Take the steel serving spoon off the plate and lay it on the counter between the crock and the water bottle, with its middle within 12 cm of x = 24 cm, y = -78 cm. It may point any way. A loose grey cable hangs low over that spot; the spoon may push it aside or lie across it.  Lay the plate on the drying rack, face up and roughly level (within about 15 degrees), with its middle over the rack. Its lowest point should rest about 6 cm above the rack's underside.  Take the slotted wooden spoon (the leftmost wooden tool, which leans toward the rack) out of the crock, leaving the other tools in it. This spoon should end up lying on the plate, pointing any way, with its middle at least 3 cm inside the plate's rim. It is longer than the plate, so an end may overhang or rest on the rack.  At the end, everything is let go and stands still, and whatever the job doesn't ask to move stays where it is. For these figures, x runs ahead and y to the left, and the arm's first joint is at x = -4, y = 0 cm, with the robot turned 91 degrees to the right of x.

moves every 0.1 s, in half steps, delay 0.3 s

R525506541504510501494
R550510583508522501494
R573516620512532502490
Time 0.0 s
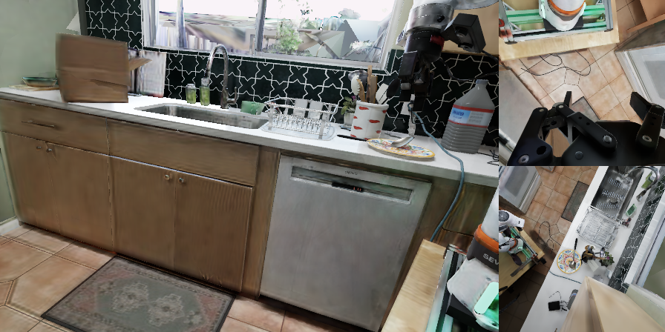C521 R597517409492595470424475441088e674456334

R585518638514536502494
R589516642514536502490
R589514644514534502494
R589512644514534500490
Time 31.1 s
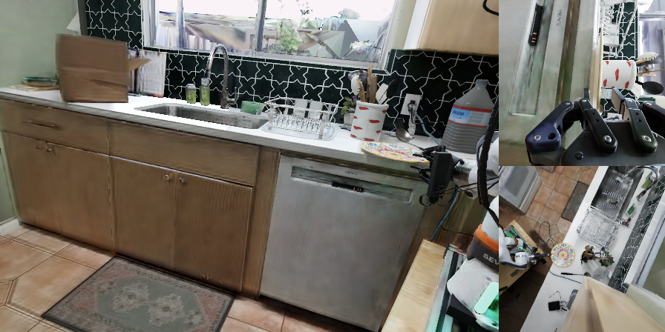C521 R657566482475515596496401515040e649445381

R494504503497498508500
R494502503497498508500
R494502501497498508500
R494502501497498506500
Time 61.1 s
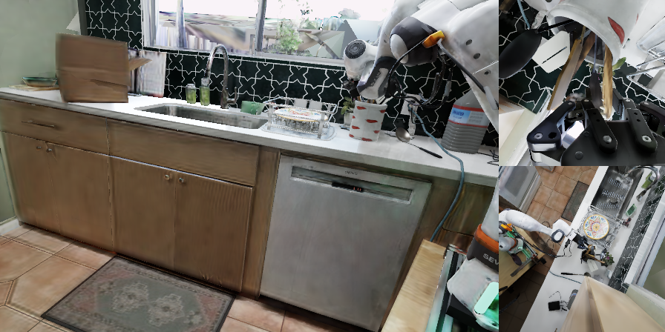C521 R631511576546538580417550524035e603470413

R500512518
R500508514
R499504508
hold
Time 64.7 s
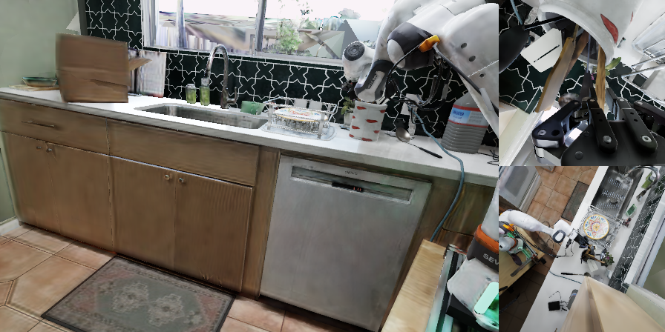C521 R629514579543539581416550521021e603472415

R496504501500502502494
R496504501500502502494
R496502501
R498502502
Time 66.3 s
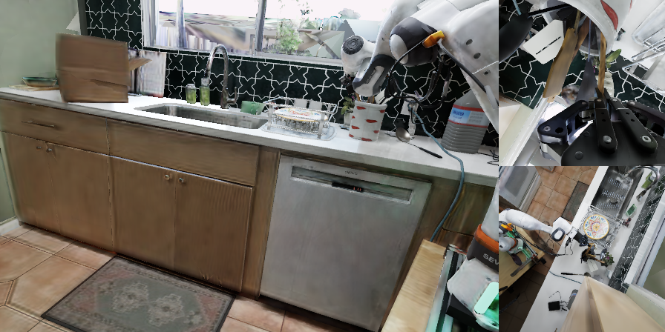C521 R627508578543538582415548523005e603470413

R501488504501498494494
R501486504501498494494
R501488504501498494494
R503488504
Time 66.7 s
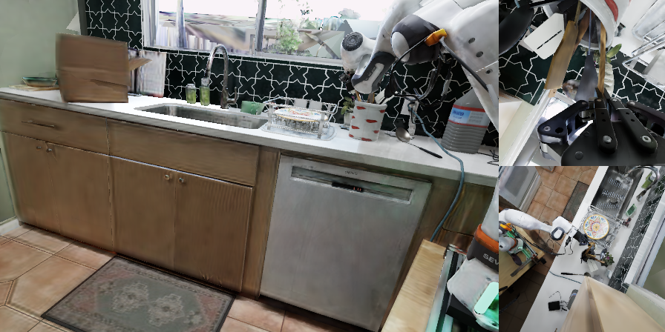C521 R625505578543538582415548523005e604469412

R506492503
R506494503
R506496503
R504498502
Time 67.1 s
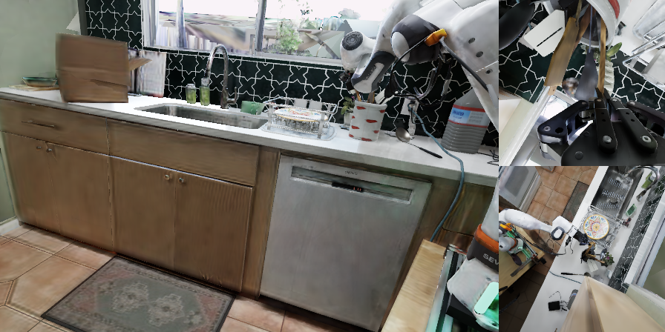C521 R625504579543537582416549522005e604469412

hold
hold
hold
R487476504498494500494
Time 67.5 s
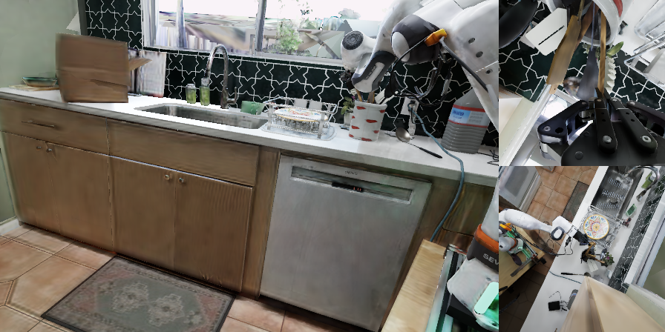C521 R625503579543537582416550522005e604469412

R475448505498490500495
R465426508498486500494
R461414505496486503494
R457404503493482505494
R453396504491480507494
R447386503489476509494
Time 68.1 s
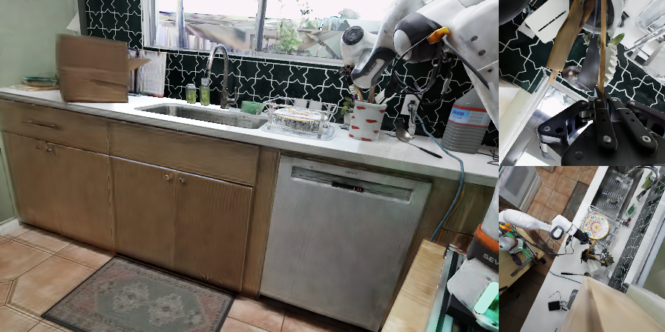C521 R622496580541535585417552518005e606468412

R441378505487472508494
R437374506485468508494
R433372508485468508494
R453414506489476507494
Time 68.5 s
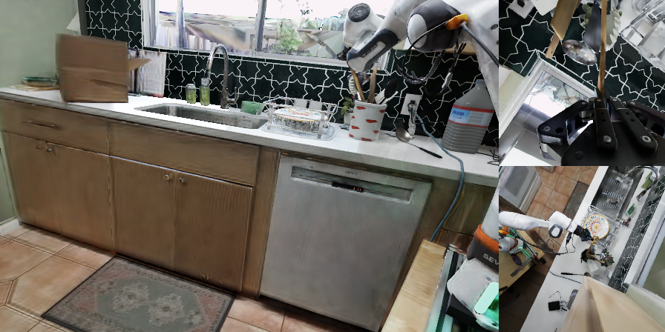C521 R615480582531538587415552508005e613464412

R471456506493486505494
R485494506494494503494
R491514507496496503494
R491514507
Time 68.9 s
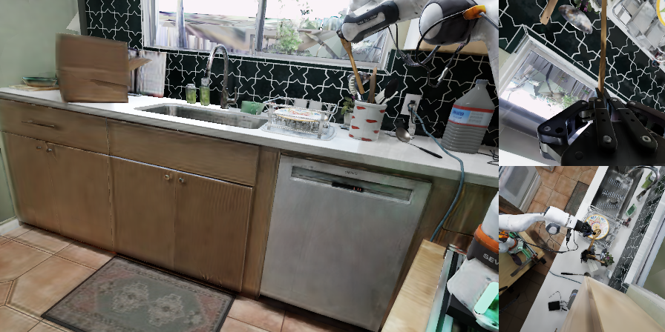C521 R607461582518543588413550493005e619463413

R491512507
R493508505
R496502503
hold
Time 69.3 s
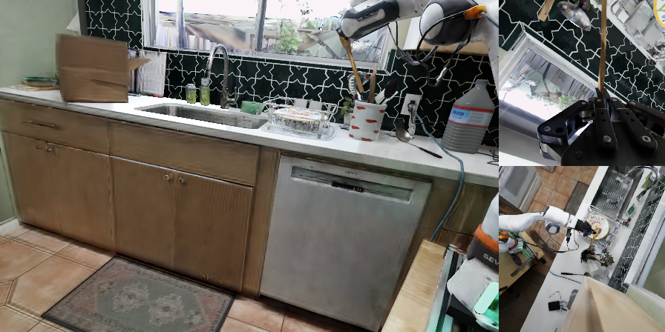C521 R606461582516545588413549491005e619463414

hold
hold
hold
hold
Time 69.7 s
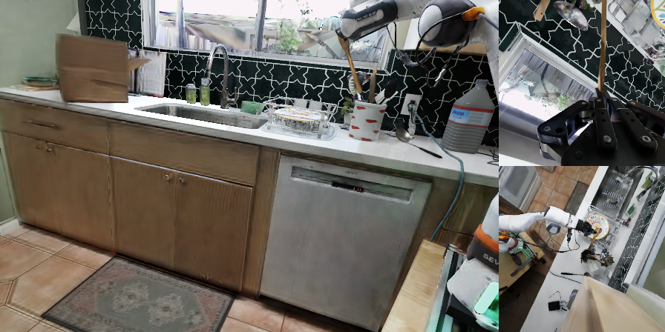C521 R606462583515545588413548490005e619464415

hold
R495496473500520518494
R491490446501536536495
R483482423504552551495
R482478405505560557495
R486488403507562559495
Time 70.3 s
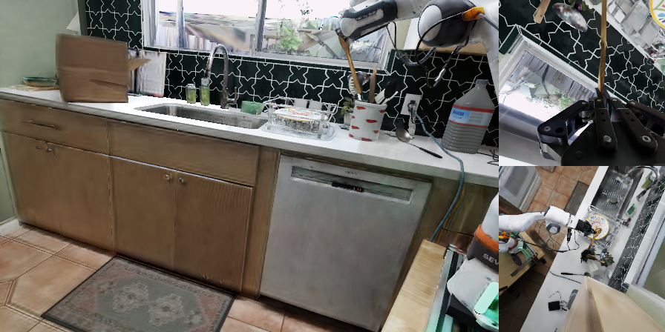C521 R606462582517546587411545494005e619463414

R495502409506564561495
R499522425506564563495
R502536438508564564495
R500548454508564562495
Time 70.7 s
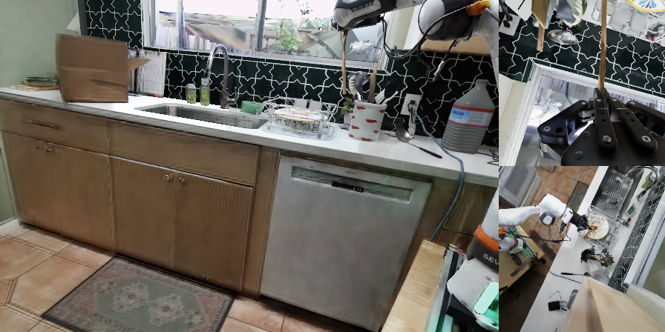C521 R601459573526550583404523517005e615461409

R497554463508566562495
R491562475508566562495
R488564484511568560495
R485566494511568558495
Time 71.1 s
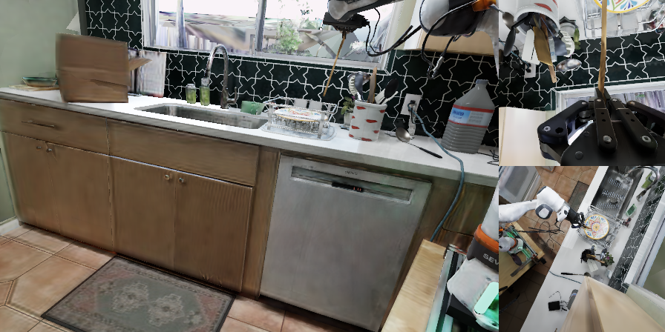C521 R598464562534560573414489549005e611460405

R484568500513568558495
R487570506513568558495
R493572511513570558495
R498576518511570558495
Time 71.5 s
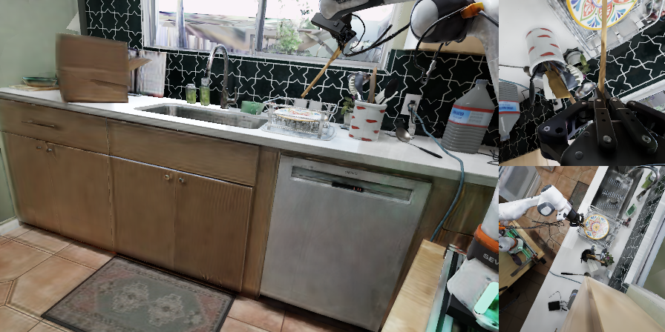C521 R595476559534570562441465572005e608463407

R499578524511570558495
R500586532511570558495
R499592536511570558495
R499596540511570558495
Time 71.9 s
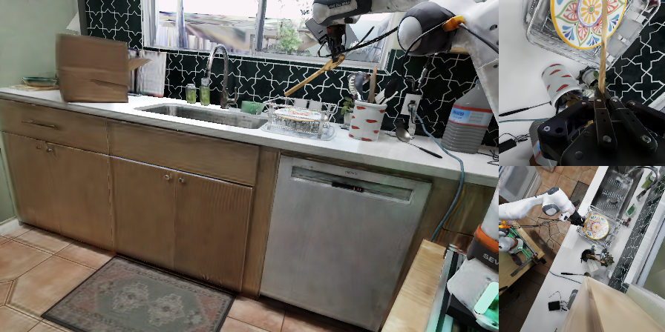C521 R591489559530579553479451585005e606468413

R499598542511570560495
R496596544511570560495
R496594546513570560495
R498592544511564554495
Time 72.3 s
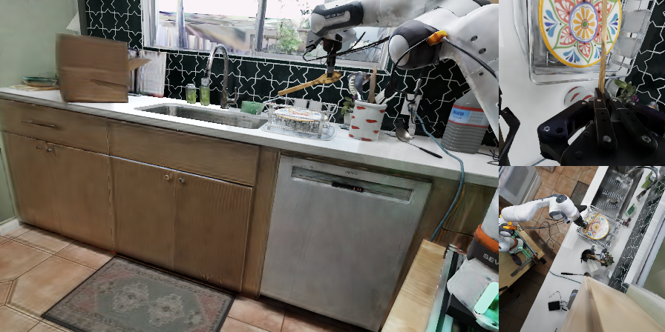C521 R590505563522586546522450584005e606474419

R499592538510558548495
R501590526510542535495
R504586517507530523495
R503580506506522515495
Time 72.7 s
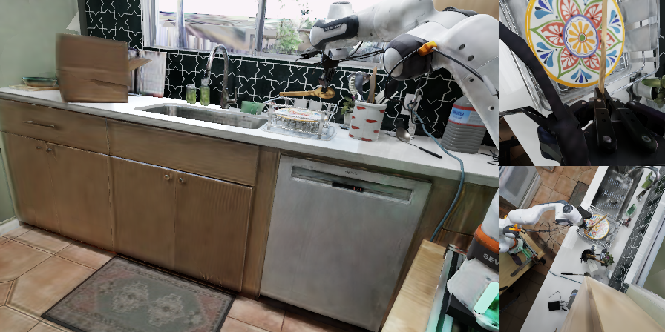C521 R589521569510590543558460570005e607480424

R504572501505516509495
R504556497505512507495
R505544495505512505495
R505522495505510505495
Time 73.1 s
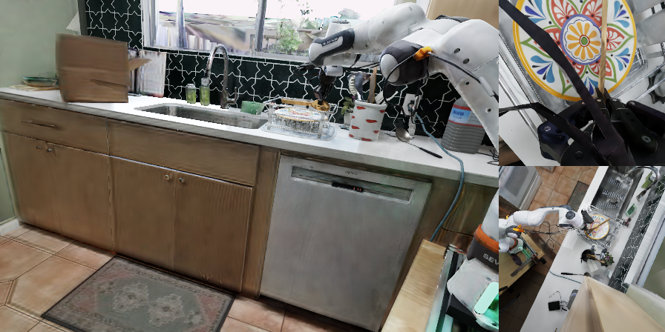C521 R588536572506590543570466563005e606482425

R507508493503510504495
R507502493503510504495
R507500491501510504495
R509500491502510502495
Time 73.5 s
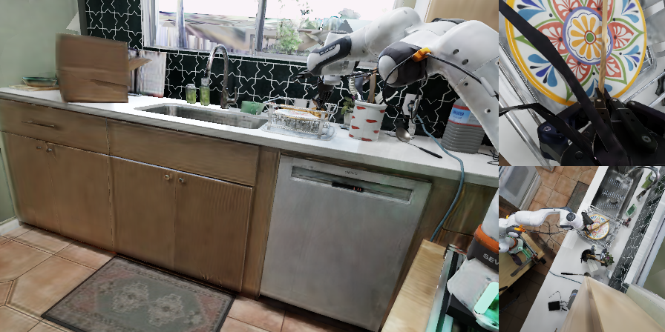C521 R588543572505590544571466562005e605483425

R509500491502510502495
R509500491502508502495
R509498491502506500495
R509496491
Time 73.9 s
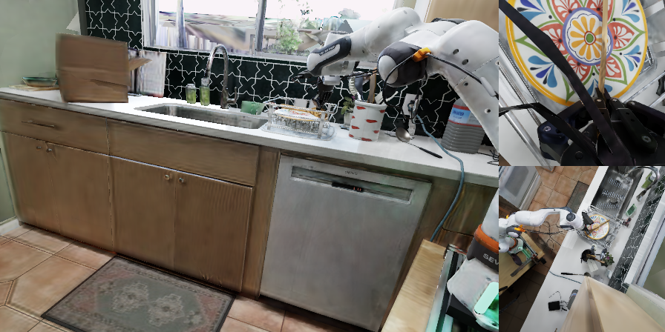C521 R588543572505589544572466561005e605483425

R507496493
R504498497
R504498501
hold
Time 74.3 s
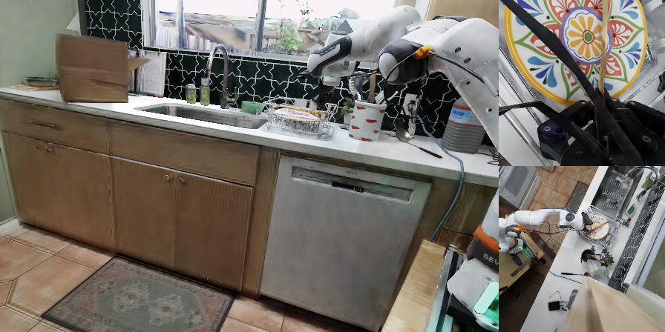C521 R588543571505589545574466558005e604482424

R501498504
R499498504
R499498504
R499500504
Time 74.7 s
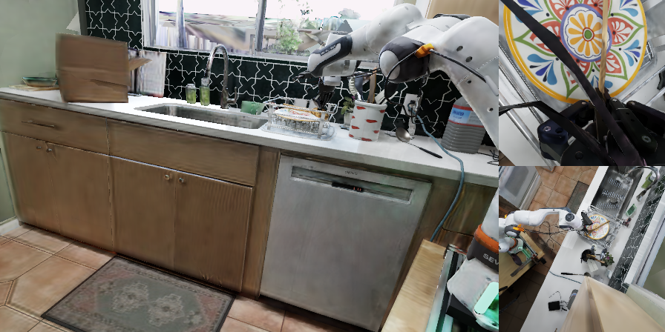C521 R589543571506589545574466558005e604481423

R498500504
R498498504
R498500504
R498500504
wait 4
R501498504500500500525
R503498506500500500525
R505498507500500500523
R507498509500500500514
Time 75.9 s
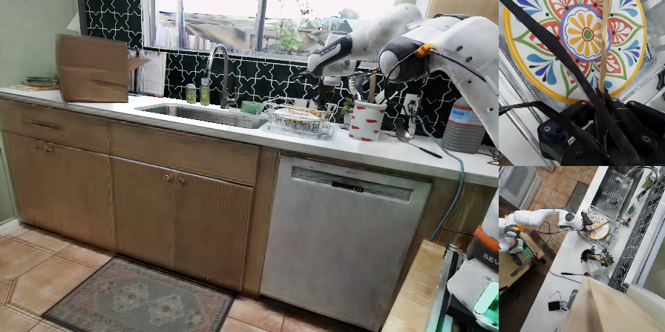C521 R589543571506589545574466558005e604481423

R508484501
R507470493
R504454480
R502442468
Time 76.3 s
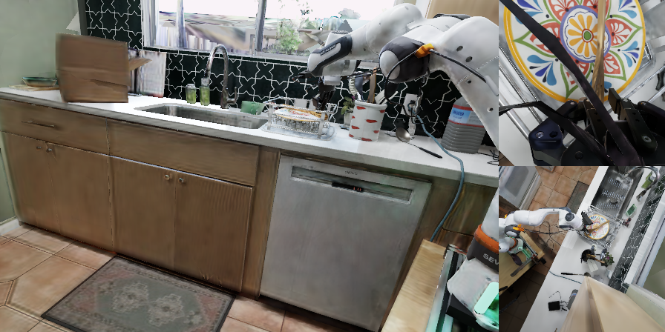C521 R589542571506589545574466558030e604481423

R498418449496500501513
R497400431494500501513
R500404423492502503520
R500414423492502503511
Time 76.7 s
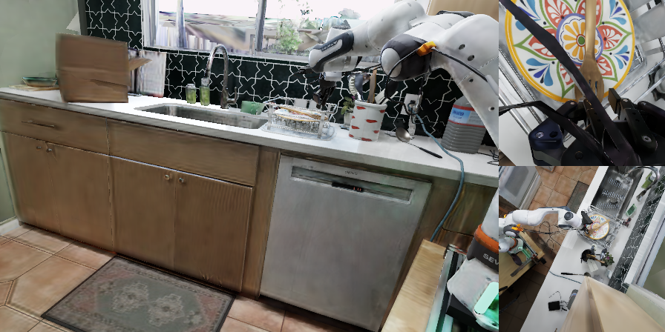C521 R589536571506588548573463557031e605479422

R505440432492500503509
R505460442492500503500
R508482455492500503500e498474469
R507494465492500501500e495484479
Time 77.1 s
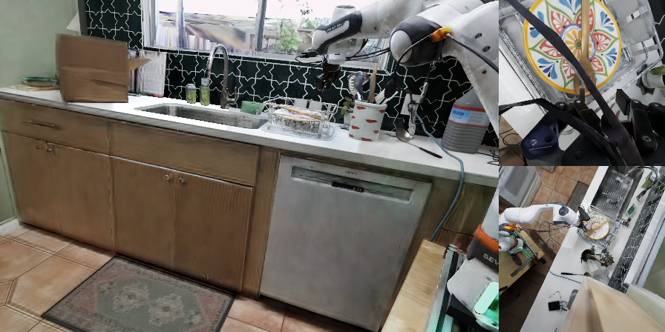C521 R587520565506587549573463557052e605472416

R504504472492500501500
R499510476492498503500
R501510480491498505500
R500508482493498505500
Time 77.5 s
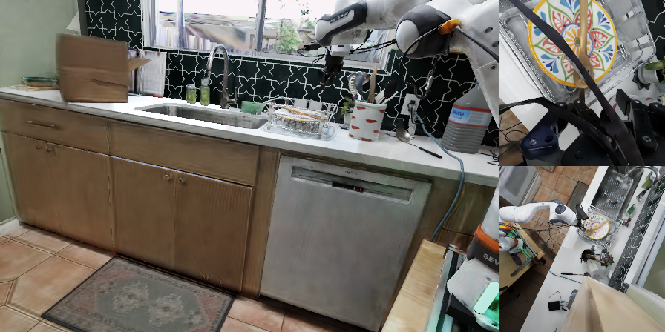C521 R588515561507587548574463556052e606468412

R500506482493498505500
R498504484494498503500
R498502486496496501500
R497500492
